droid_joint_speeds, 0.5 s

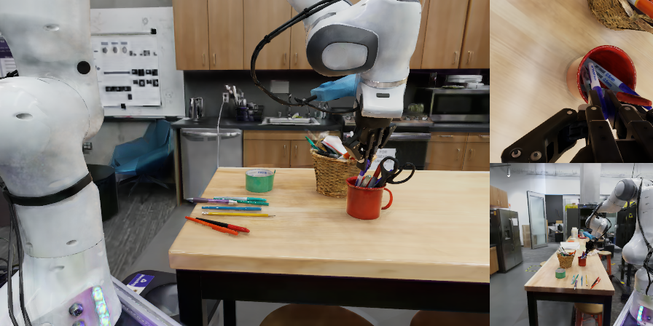R joints -44 5 9 -127 36 139 50, 513 -284 141, 37 21 -90, 88 -40 27, 9. Camera -199 -513 337, 76 60 -27, 62 -79 -1

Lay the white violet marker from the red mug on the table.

[-0.03, -0.21, -0.06, 0.19, -0.14, -0.38, 0.17, 1.00]
